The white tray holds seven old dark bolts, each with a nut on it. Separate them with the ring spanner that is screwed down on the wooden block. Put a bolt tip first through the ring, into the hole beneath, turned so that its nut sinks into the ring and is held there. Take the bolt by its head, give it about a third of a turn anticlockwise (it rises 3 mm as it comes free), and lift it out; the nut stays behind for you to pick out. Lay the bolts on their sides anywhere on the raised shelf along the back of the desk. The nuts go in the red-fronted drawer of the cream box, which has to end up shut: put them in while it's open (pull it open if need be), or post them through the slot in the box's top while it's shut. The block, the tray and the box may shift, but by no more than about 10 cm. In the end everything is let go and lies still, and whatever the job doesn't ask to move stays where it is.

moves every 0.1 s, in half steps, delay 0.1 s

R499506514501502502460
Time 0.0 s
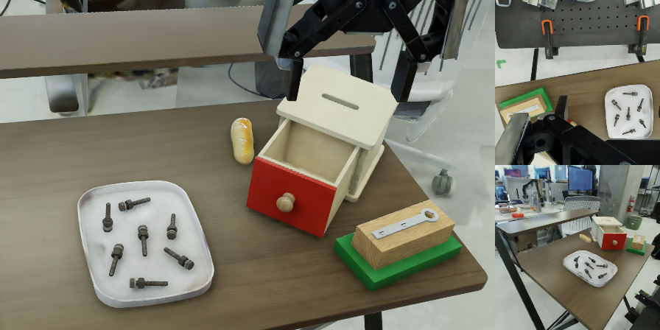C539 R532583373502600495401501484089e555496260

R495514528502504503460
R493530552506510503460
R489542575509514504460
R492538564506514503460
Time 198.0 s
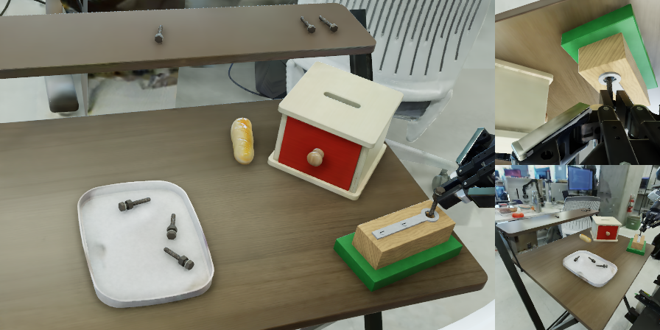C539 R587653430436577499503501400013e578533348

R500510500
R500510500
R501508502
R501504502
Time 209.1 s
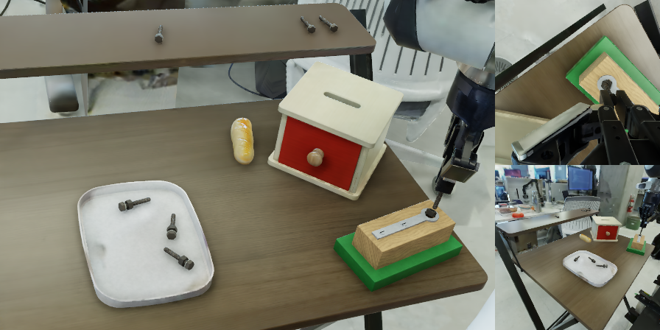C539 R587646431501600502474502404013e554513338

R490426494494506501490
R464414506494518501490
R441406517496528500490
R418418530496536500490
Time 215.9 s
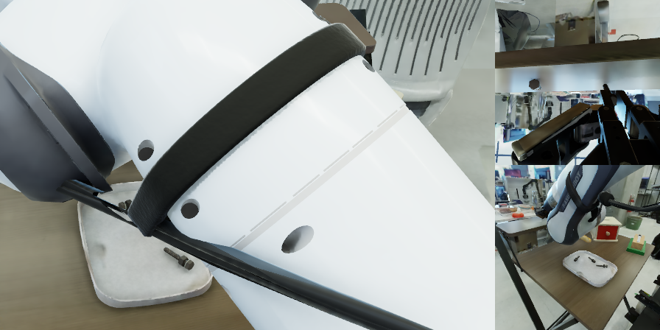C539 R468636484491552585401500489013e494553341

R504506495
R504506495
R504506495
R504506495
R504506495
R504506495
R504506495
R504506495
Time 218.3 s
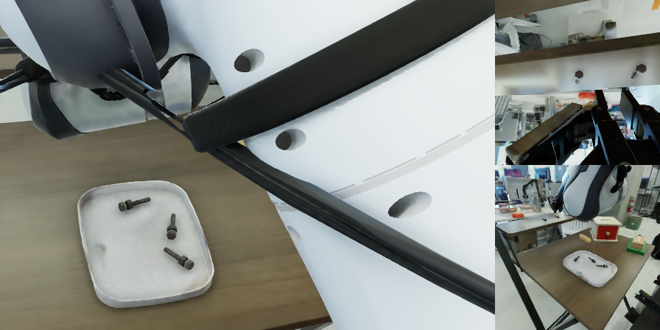C539 R483628475495563577400500493023e503532338

R589460459483496498500
R590460461481496499500
R565460473488496500500
R566462474488496500500
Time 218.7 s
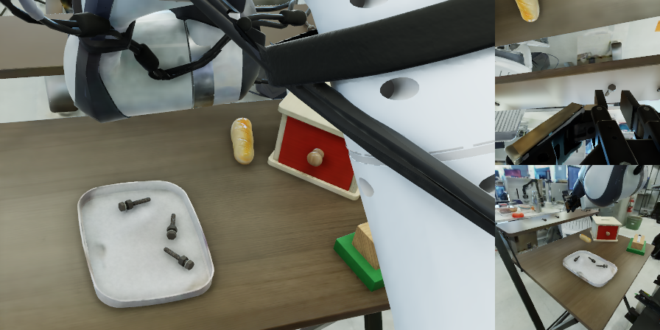C539 R498627468496572569400500494023e514521336

R570466474487496498500
R583470472486496499500
R568468482490498499500
R575466483490498499500
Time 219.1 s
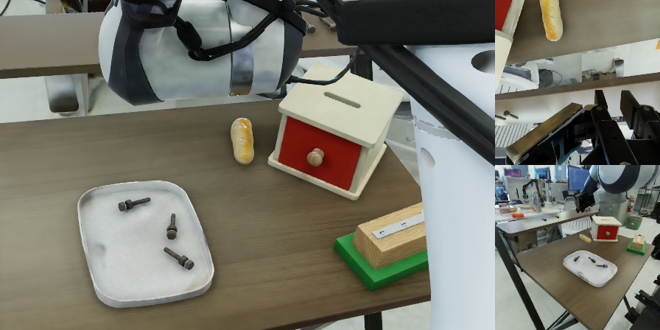C539 R508627462496579562400500494023e523515335

R579470481487498498500
R587474479486498499500
R573470491490498499500
R579470490490498499500
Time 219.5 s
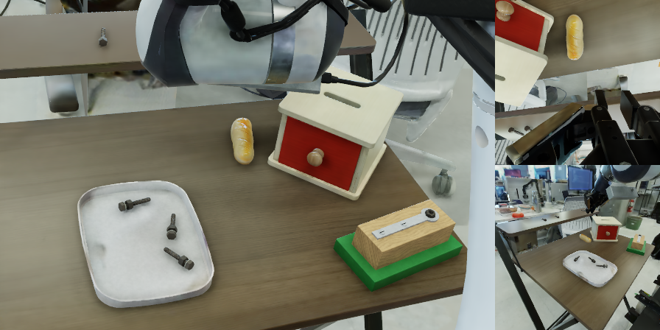C539 R516628457497584554400500494023e530511333

R583474488490500499500
R591478483487500498500
R575476494492500498500
R579476494490500499500
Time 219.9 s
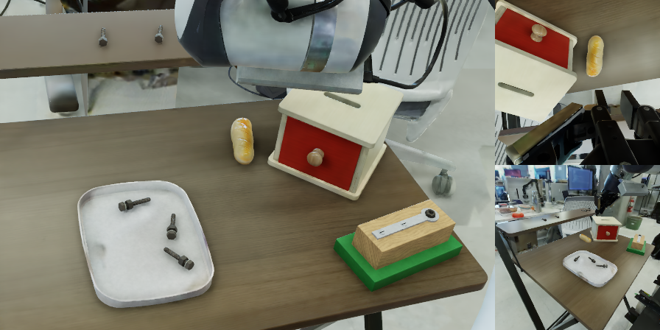C539 R527629453497589546400500494023e536508331

R583480492488500500500
R594484488487500501500
R577478498493502499500
R580480499493502499500
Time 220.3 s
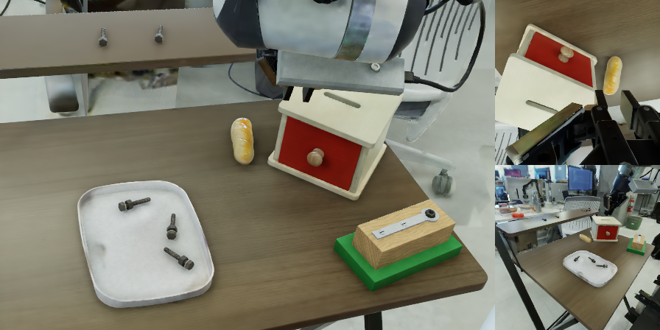C539 R537630448498593537400500494023e541506330

R579484494491502500500
R591490490488502500500
R579486501494502501500
R584488503493504499500
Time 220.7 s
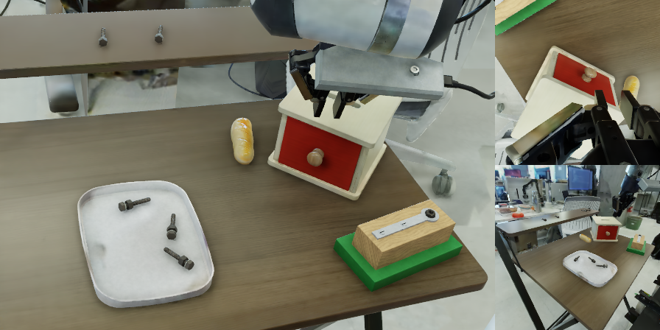C539 R547632443499596528400500494023e545506329

R587490504491504500500
R597494501488504500500
R583488513495502498500
R587494515495504498500
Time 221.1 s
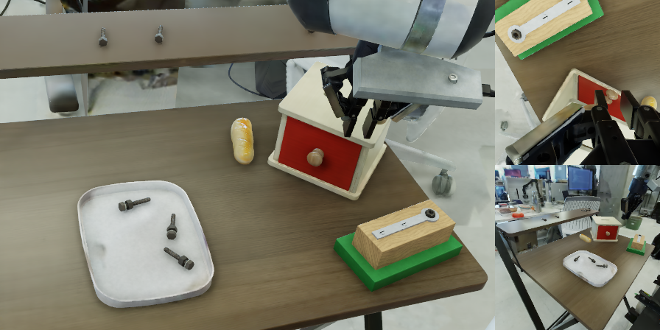C539 R557635437499598519400500495023e548505329

R590502513493504499500
R600510510490504499500
R587506520495502498500
R589516523495502498500
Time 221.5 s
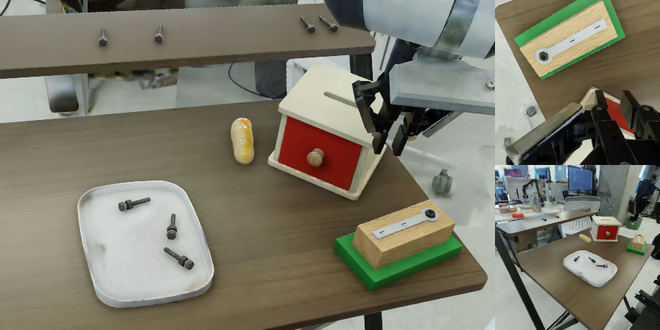C539 R567637432499599511400499496023e550506330

R591524522495504498500
R588528522495504498500
R587538524494504497500
R580540528496504497500
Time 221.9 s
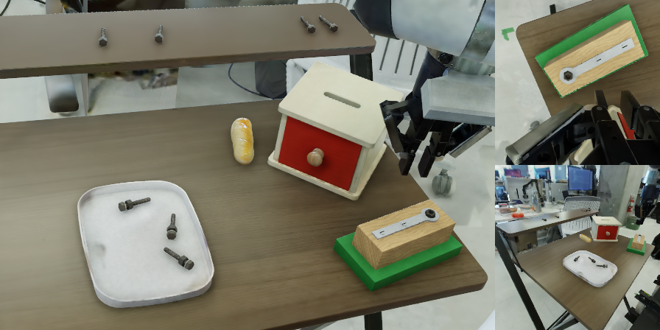C539 R575642429499600504400499496023e553508333

R571538531496502497500e527540547
R557536537e525538544
R548532540
R540526542503502496500
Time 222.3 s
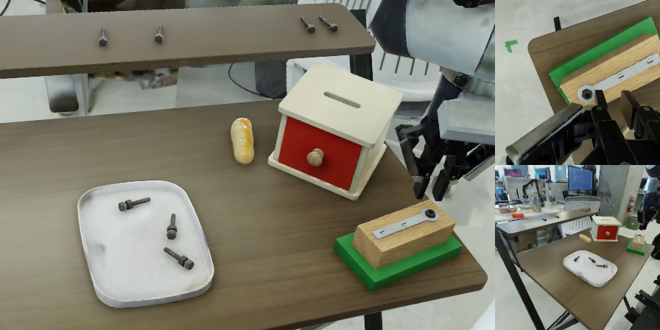C539 R581649426498600498400498497023e555512337

R536520544504502495500
R534512545507502496500
R534510545507502496500
R534508543507502496500
